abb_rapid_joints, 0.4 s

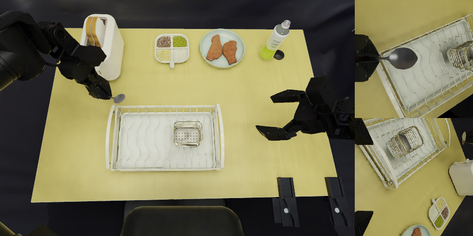R joints -51 -105 49 -133 -78 36 34, 378 -261 238, 30 58 -76, 84 -53 -7, 108. L joints 65 130 56 -83 36 -1 -79, 462 232 194, -19 -29 -94, -91 42 5, 7. Camera 152 -2 870, 32 -1 -95, 0 -100 1
T_ROB_R: MoveAbsJ [-50.9,-105.5,49.4,-132.6,-78.1,36.0,33.7], vmax, fine, tool0;
T_ROB_R: g_MoveTo 107.8;
T_ROB_L: MoveAbsJ [64.6,129.7,55.8,-83.3,36.3,-0.8,-78.6], vmax, fine, tool0;
T_ROB_L: g_MoveTo 6.8;

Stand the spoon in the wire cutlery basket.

T_ROB_R: MoveAbsJ [-50.9,-106.3,49.9,-132.0,-78.8,35.9,33.5], vmax, fine, tool0;
T_ROB_L: MoveAbsJ [64.7,129.8,58.6,-85.2,41.8,-3.3,-80.7], vmax, fine, tool0;
T_ROB_L: g_MoveTo 0.0;
